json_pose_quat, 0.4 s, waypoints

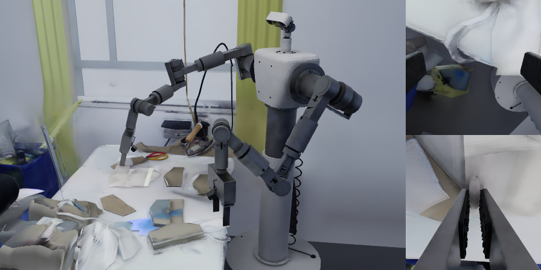R 727 -273 43, 25 -7 -97, 31 95 1, 8. L 479 422 87, -1 1 -100, -3 -100 -1, 94. Camera 978 1620 872, -32 -88 -34, -94 34 0
{"right": {"position": [0.727, -0.273, 0.043], "rotation": [0.131, 0.157, 0.979, -0.017], "gripper": 0.008}, "left": {"position": [0.479, 0.422, 0.087], "rotation": [0.004, -1.000, 0.013, 0.004], "gripper": 0.094}}

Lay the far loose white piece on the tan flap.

{"right": {"position": [0.728, -0.273, 0.047], "rotation": [0.128, 0.160, 0.979, -0.021], "gripper": 0.000}, "left": {"position": [0.477, 0.422, 0.086], "rotation": [0.004, -1.000, 0.013, 0.003]}}
